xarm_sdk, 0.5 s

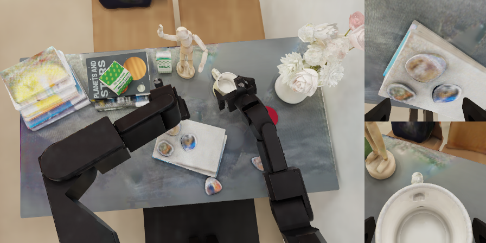R 581 -123 71, 79 34 -51, 39 -92 0, 99. L 456 94 154, -21 -5 -98, 21 -98 0, 73. Camera 315 70 1002, 16 -2 -99, -10 -100 0
right.set_servo_cartesian([581.3, -122.6, 70.9, -179.9, -59.1, 23.0])
right.set_gripper_position(842)
left.set_servo_cartesian([456.4, 94.3, 154.3, 179.8, 12.6, 12.3])
left.set_gripper_position(619)

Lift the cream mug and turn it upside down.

right.set_servo_cartesian([586.8, -119.4, 66.4, -180.1, -58.9, 23.3])
right.set_gripper_position(374)
left.set_servo_cartesian([456.5, 94.2, 154.2, 179.8, 12.5, 12.3])
left.set_gripper_position(628)
